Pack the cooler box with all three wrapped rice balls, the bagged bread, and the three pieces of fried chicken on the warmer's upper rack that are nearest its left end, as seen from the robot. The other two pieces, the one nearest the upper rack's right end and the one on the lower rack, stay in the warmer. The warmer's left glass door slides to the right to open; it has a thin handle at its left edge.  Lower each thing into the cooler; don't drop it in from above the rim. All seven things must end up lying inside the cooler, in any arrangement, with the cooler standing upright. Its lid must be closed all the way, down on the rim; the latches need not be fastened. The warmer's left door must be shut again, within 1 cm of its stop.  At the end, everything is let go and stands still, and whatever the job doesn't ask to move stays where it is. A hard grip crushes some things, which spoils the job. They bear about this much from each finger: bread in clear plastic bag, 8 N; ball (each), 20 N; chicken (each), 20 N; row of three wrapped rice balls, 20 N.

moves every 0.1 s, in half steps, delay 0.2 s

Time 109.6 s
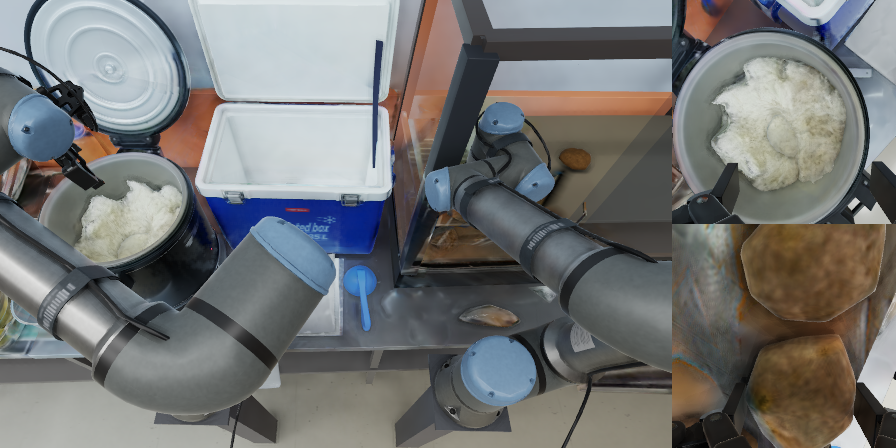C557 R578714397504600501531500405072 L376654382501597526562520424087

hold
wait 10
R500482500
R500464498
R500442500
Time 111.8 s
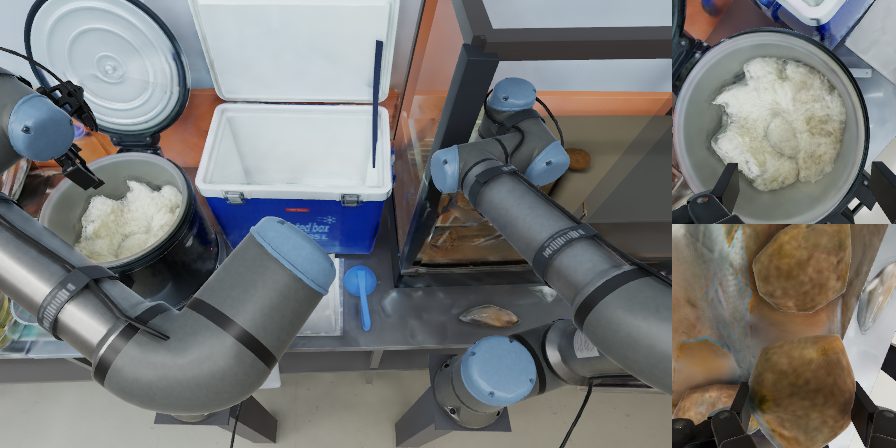C557 R578700397504600501531500405065 L376654382501597526562520424087

hold
R515494481502500502500
R529490462504500502500
R552484424508500503500
R563482405512500503500
R540474374508500503500
R509472361504498502500
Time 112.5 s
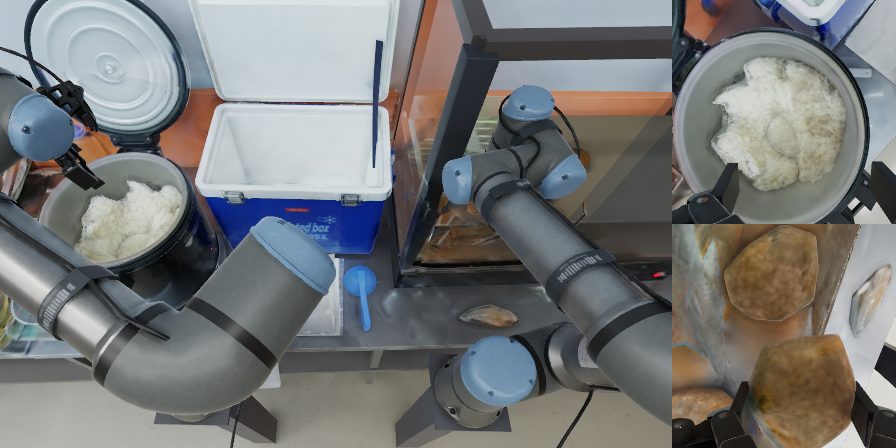C557 R582698391503600503531502405065 L376654382501597526562520424087

R453470359496498502500
R423472368492496501500
R380472401490496499500
R360474427494496498500
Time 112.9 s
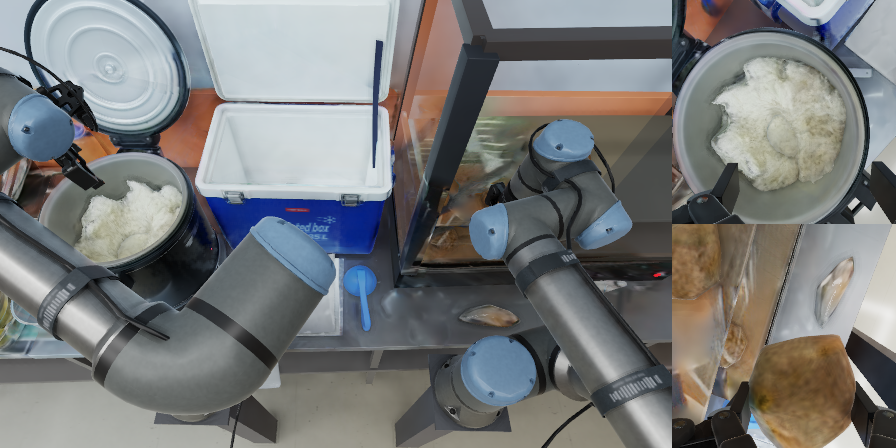C557 R586693367501600507532507405065 L376654382501597526562520424087

R341474464
R336472481502498498500
R336474507500494498500
R335478521500492496500
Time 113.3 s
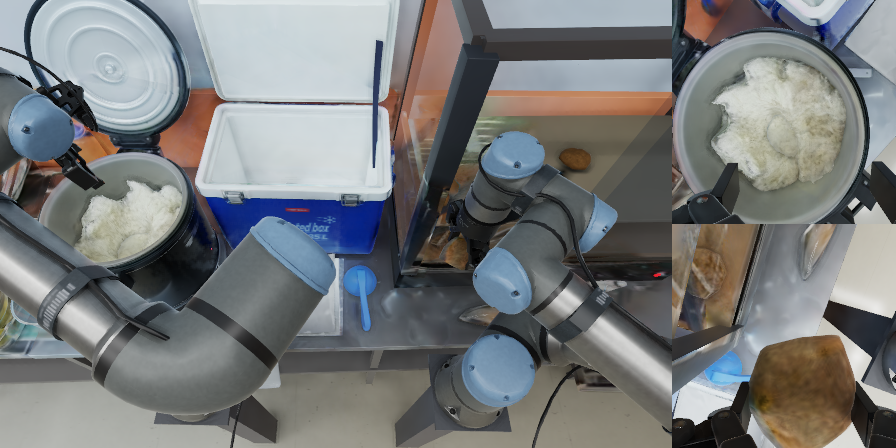C557 R558688352501600503534502406065 L376654382501597526562520424087

R341482545498490496500
R344486558498488496500
R360492583494490494500
R369498596494492494500
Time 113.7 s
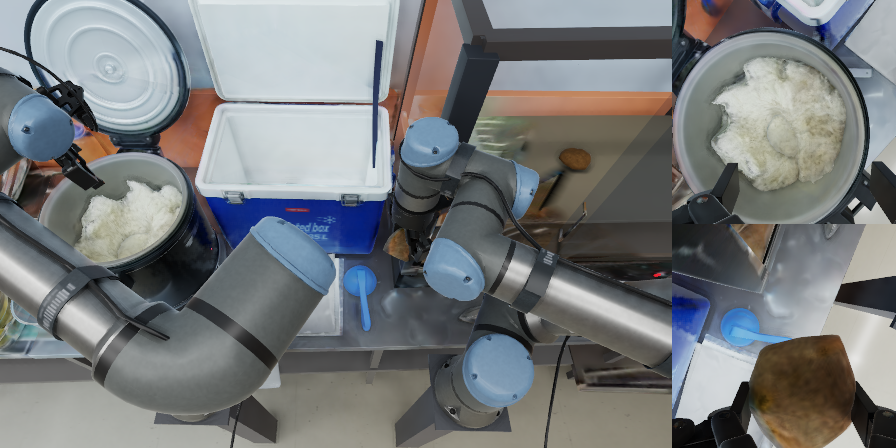C557 R529683356503600503539501408065 L376654382501597526562520424087

R384502613491496493500
R389506619494496494500
R391506623493496492500
R387506619495494492500
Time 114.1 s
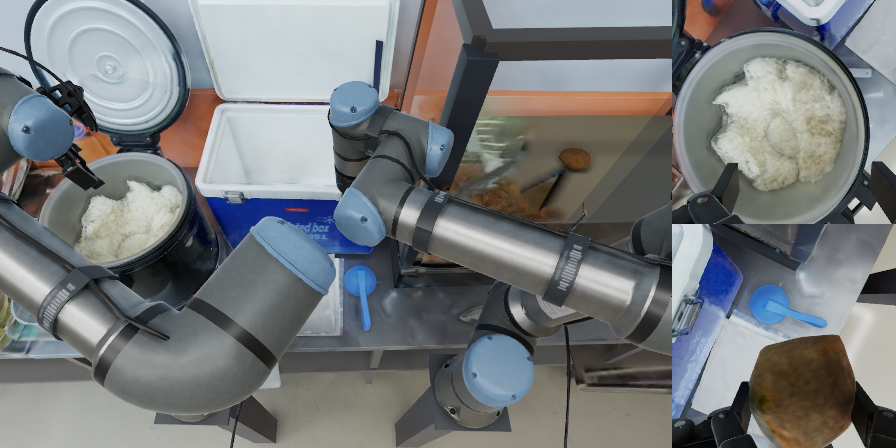C557 R508683371506600499543497410065 L376654382501597526562520424087

R387506615497490488500
R384508613499488486500
R382508612501484486500
R380508610501484486500
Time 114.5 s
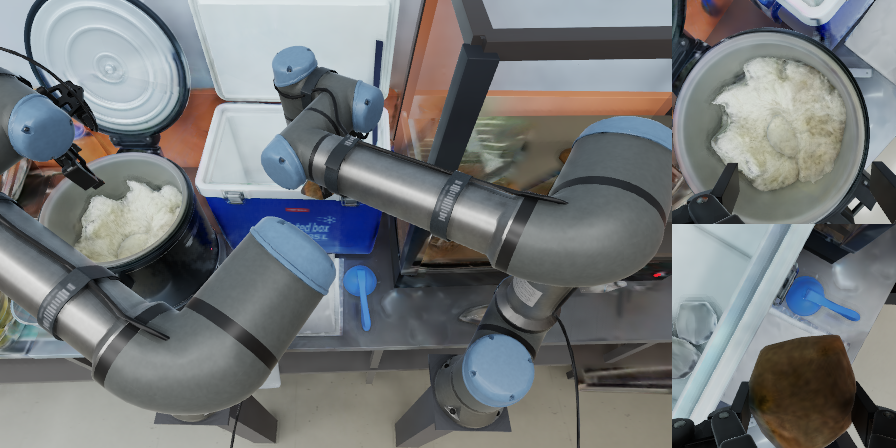C557 R485683395512599496547491412065 L376654382501597526562520424087

R382514608503480486500
R382520608503480484500
R396552604503482484500
R408578602501486486500
